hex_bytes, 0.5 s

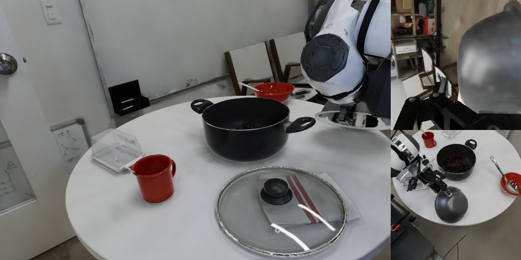R 380 267 648, 57 50 65, -34 87 -37, 84. Camera 398, -5 42 90, 99 12 0

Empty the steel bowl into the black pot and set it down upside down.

7FDA687988997F97F800F
